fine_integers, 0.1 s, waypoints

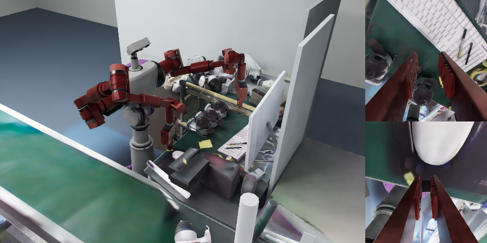R 331 -126 48, 0 -2 -100, 27 -96 2, 9. L 562 260 213, 4 3 -100, 59 -81 0, 24. Camera 1208 -1304 1229, -46 69 -56, 83 56 0
33108,-12625,4825,30927,4243,-99,915,56214,26016,21296,-29690,-9732,-754,2393

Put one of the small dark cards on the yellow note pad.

42971,329,6771,31138,-3557,91,0,56234,25892,21212,-29790,-9590,-615,2386
